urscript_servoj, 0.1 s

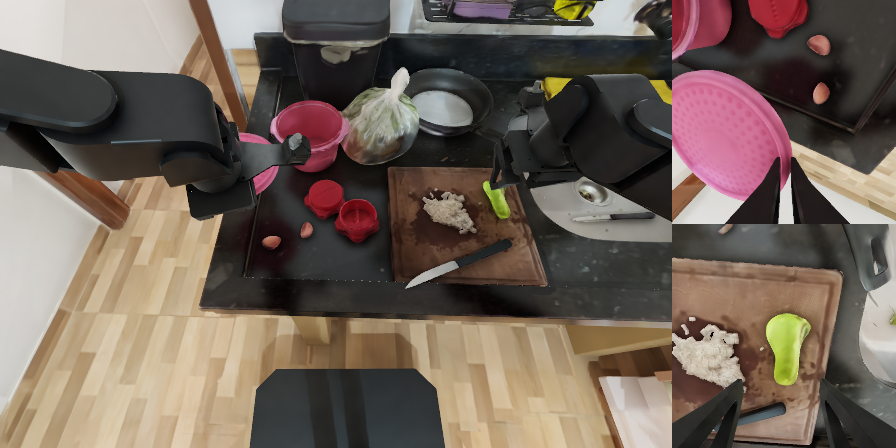R joints -46 49 60 -110 -58 -50 88, 519 -261 89, 13 2 -99, 5 -100 -1, 59. L joints 93 -43 -117 128 63 18 -72, 459 165 145, 30 7 -95, -92 -25 -31, 8. Torso joints 14. Base. Camera 217 26 479, 50 1 -86, 0 -100 -1
servoj([-0.7951, 0.8525, 1.0395, -1.9245, -1.0204, -0.8708, 1.5341]) # right
rq_move(106) # right
servoj([1.6268, -0.7526, -2.0452, 2.2377, 1.0963, 0.3068, -1.2630]) # left
rq_move(235) # left
set_torso([0.014])
set_base([0.000, 0.000, 0.0000])

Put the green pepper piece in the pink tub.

servoj([-0.7951, 0.8525, 1.0395, -1.9162, -1.0204, -0.8708, 1.5340]) # right
rq_move(103) # right
rq_move(255) # left
set_base([0.000, 0.000, 0.0001])
